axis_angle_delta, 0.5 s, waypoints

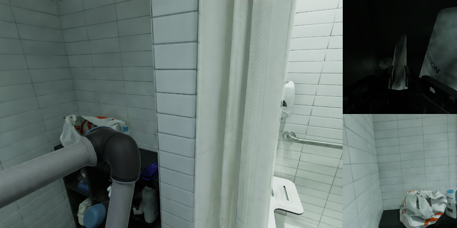R 578 -100 92, 83 -24 -50, -28 -96 0, 19. Camera -71 -427 798, 93 19 -31, 19 -98 -2

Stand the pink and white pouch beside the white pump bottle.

position: 0.0 0.1 0.0; rotation: 0.32 0.95 0.04 0.3; gripper: 3.9
